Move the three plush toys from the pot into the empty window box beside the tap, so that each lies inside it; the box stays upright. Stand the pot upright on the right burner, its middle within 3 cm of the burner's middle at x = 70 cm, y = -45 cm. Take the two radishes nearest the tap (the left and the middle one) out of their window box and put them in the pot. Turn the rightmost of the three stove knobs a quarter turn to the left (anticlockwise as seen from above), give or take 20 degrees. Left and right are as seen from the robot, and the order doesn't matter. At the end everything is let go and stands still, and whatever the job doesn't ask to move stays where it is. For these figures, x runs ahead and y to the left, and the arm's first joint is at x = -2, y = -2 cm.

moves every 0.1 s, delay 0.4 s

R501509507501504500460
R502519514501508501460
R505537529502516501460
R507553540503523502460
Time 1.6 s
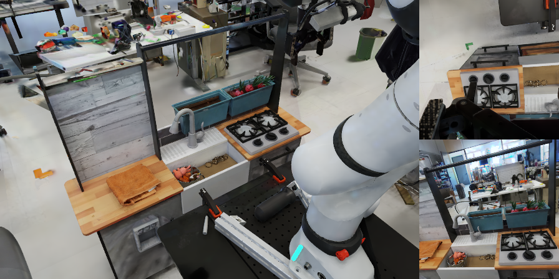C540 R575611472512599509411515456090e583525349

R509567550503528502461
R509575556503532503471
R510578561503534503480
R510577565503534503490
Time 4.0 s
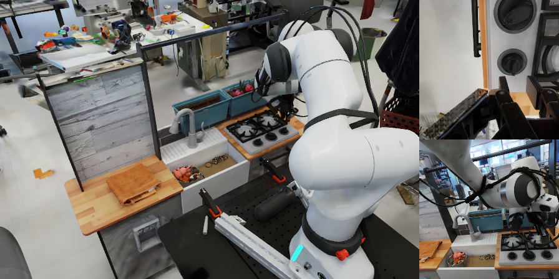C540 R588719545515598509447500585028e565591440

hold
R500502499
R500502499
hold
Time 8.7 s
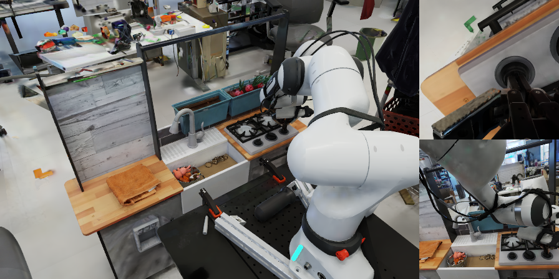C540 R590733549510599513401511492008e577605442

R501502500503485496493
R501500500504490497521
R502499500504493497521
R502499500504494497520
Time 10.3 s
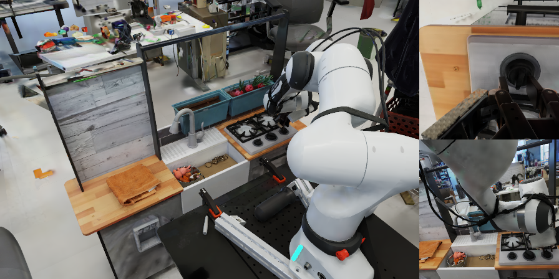C540 R590733550509598520418519446028e581603442

R501496503
R501495504
R501496503
R501498502
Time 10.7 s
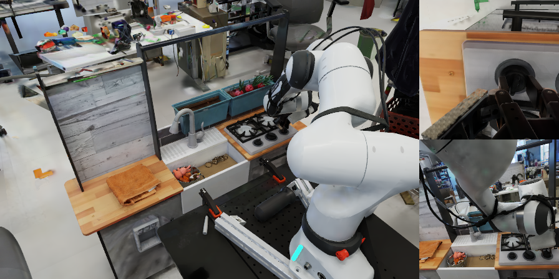C540 R589734548509598519418518446028e581602442

hold
hold
hold
R500489500
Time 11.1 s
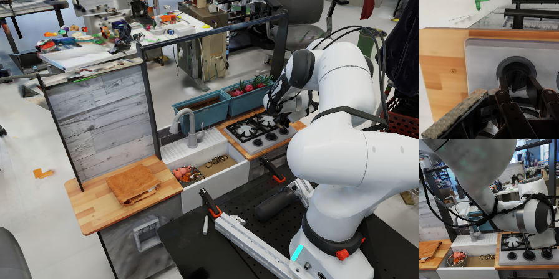C540 R590733549509598520418518446028e581602442

R500478500
R488463494500505501493
R475451486500509503493
R451460473501517506495
R431472461502523509500
R419485453503527510500
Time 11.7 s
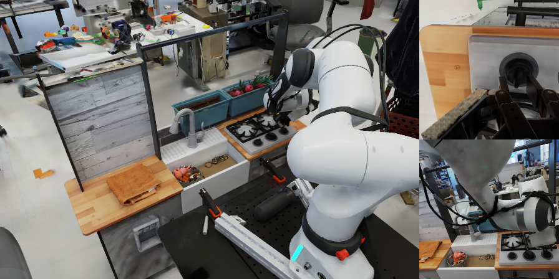C540 R590730550509597520418519446027e581599441

R415494449504529511500
R417496449504530511500
R419495451504531511500
R421493453504531511500
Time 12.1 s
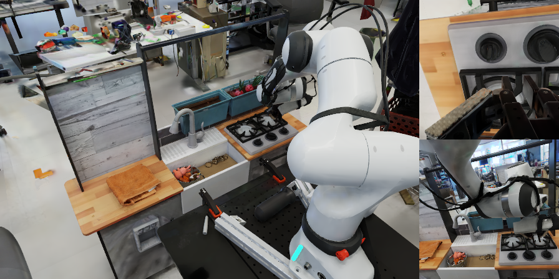C540 R576720546507597521410516459021e575587440

R421492456504531511500
R421494457504530511500
R421496457505529510500
R423501458505528510500
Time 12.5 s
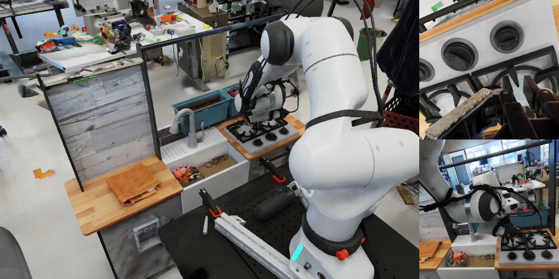C540 R550720532503597523401506486021e559578436

R423505458505528510500
R425510459504527510500
R426514461504526509500
R427520463504524508500
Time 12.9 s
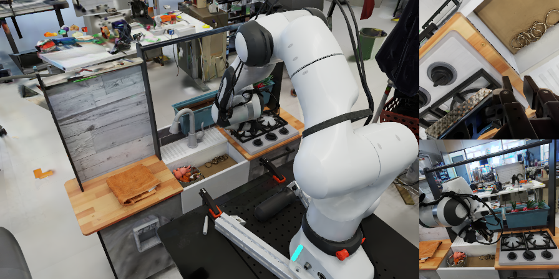C540 R525719519500596527401496514021e542574429

R428525464505523508500
R434535472505521507500
R440544480505519507500
R458546497504513505500
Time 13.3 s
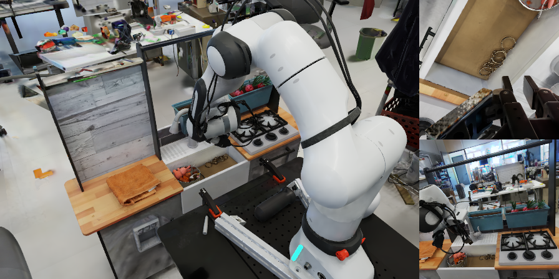C540 R502721504498595530409486539021e525574418

R473547509503509504500
R486539516502505502500
R492530517502503502500
R492521513501502502500
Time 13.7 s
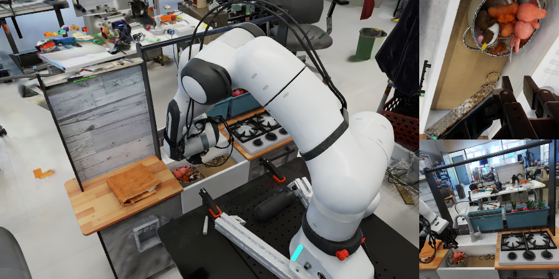C540 R484727492499595533420480556021e511581408

R490516507500502503500
R490512504500502503500
R490511502500502503500
R491512502499501503500
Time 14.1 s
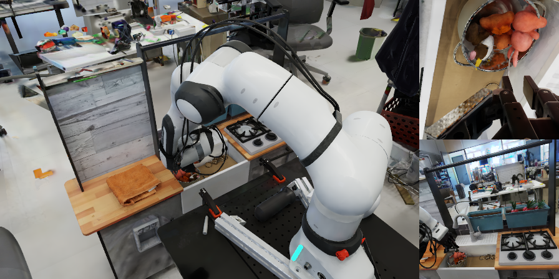C540 R481735494500594535422478559021e507590406

R492512501
R493512500
R494509500
R496505500
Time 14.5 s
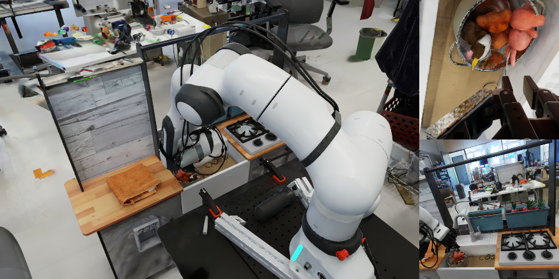C540 R481736495500593536422477559021e507592407

R497501500
R498499500
R499498499
R500498499
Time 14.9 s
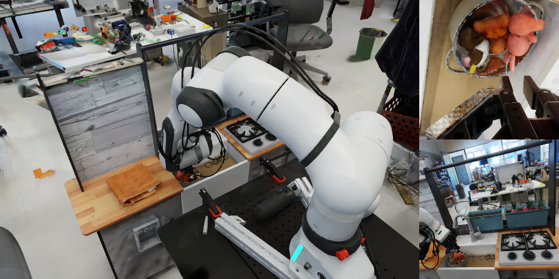C540 R479739496498594535423476560021e507594408

R501498498
R502498499
R502498499
R502498499
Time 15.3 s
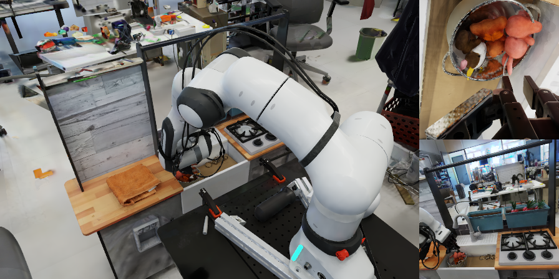C540 R478739496498594535424476560021e508595408

R502498498
R502498499
R502498499
R502498498
R501498498
R501498498
R500498498
R500498499
hold
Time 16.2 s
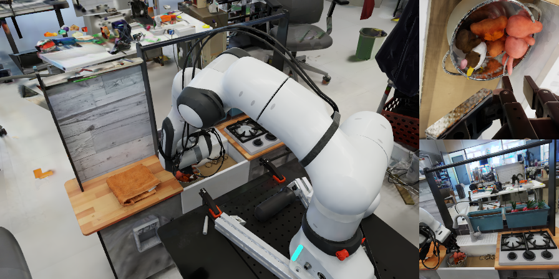C540 R479739496498594535423476560021e508595408

hold
hold
hold
hold
R499510504500503499500
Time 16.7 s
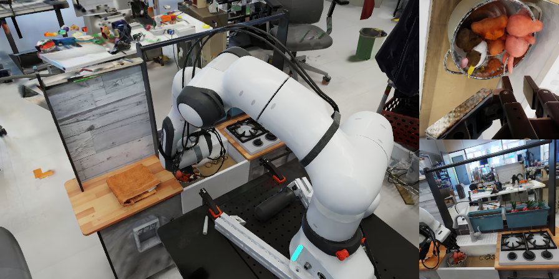C540 R479739496498594535423476560021e508595408

R498519509500506499500
R498528513500506499500
R497536517501505499500
R497538519502504499500
R497538519502503499500
R497533517501503499500
R496527515
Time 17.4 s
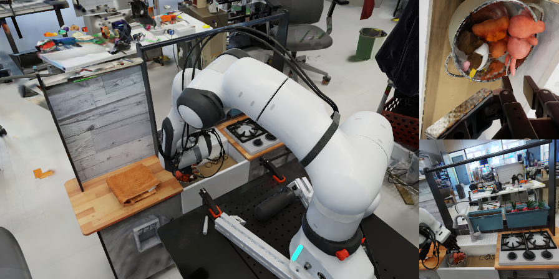C540 R479741496498594534425476562021e508597408

R496519513
R496514511
R497511509
R497509508
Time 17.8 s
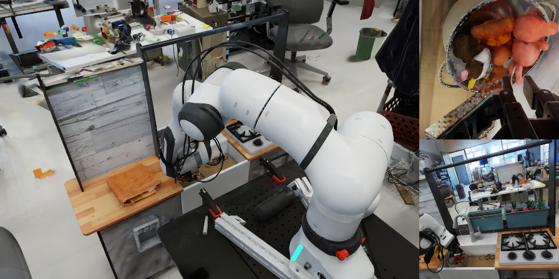C540 R479749498500594535426476563021e507605409

R498509507500502499479
R499509506500502499479
R499508506501502500482
R498506504501501500492
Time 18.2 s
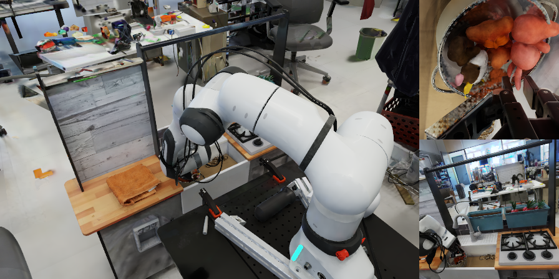C540 R478750500499594535426476563021e508608409

R497504502
R497501501
R498499500
R499499499
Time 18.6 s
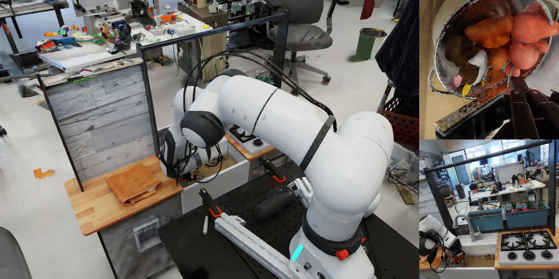C540 R479753501500594535427476564001e508610410

R500499499
R500499499
hold
hold
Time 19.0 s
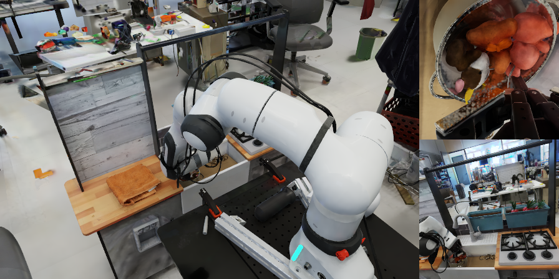C540 R478753502500594535427476564001e508612409

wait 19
R500498499500500500520
R500498499500500500520
R500498499500500500518
R500499499500500500509
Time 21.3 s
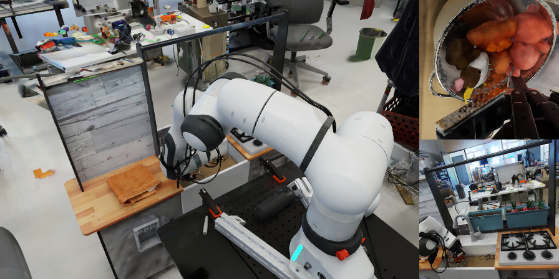C540 R478753502500594535427476564001e508612409

hold
hold
hold
hold
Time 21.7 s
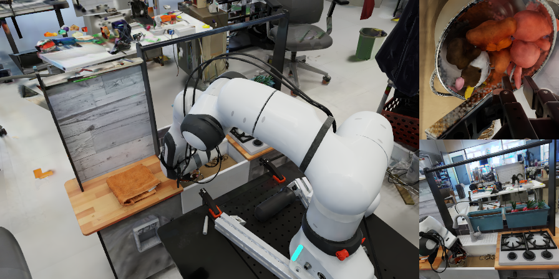C540 R478753502500594535427476564021e508611409

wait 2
R498500501504500499500
R498501502508501498500
R497501503512501497500
R496504504515501496500
R496508505513501497500
R497511507510500499500
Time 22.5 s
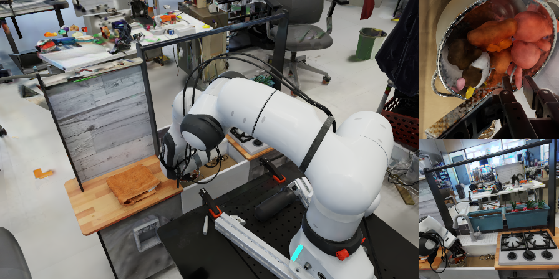C540 R478753501501593536427476564021e507612408

R498510509507499501500
R498508511505499502500
R497506511504499502500
R495506510503499502500
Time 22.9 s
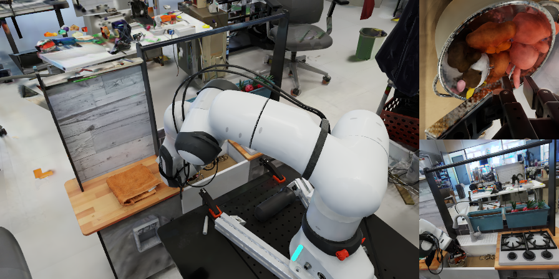C540 R478752500506589544427474563021e503615401

R494506509503499502500
R494507508503499502500
R495507506503499502500
R496506505
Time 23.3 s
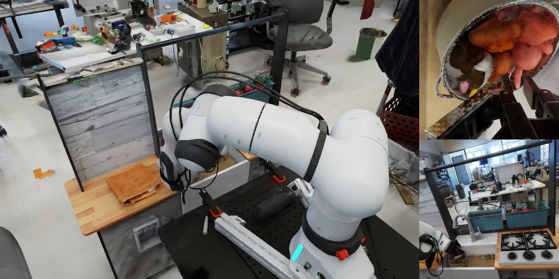C540 R479753501507589546427473563021e502617399

R497504503
R498501502
hold
R500498500
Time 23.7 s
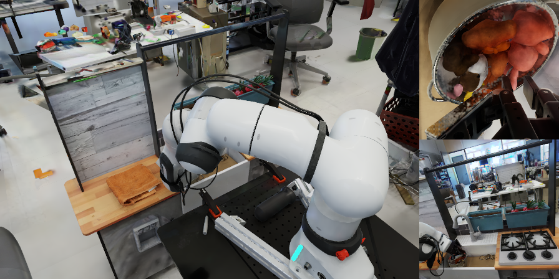C540 R478754502506588548428471563021e502619399

R500498499
R501498499
R501498499
R501499499
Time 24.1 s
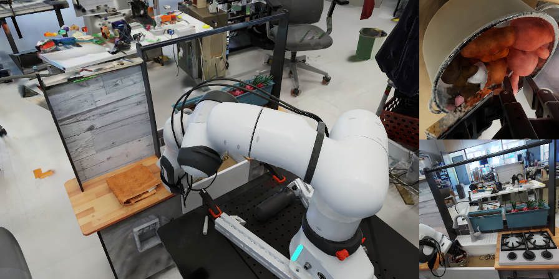C540 R477755503504587549427469562021e503621399

R501499498
R501499498
R501499498
R501499498
R501499498
R501499498
R501499498
